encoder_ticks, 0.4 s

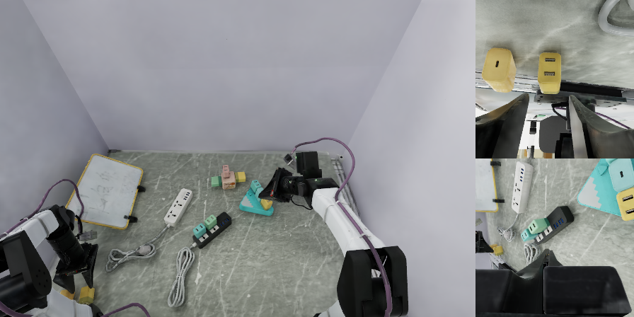R joints 7 94 74 -29 -35 28, 384 -149 194, 47 64 -61, 7 -72 -69, 0. L joints 30 95 56 -68 -5 14, 130 408 63, -30 -8 -95, 27 -96 0, 48. Camera -61 -64 864, 67 0 -74, 1 -100 1
2127,3119,2886,1723,1648,2362,0,2392,3130,2680,1274,1990,2210,48

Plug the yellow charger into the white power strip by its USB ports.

2127,3119,2886,1723,1648,2362,0,2393,3131,2677,1246,1984,2212,48
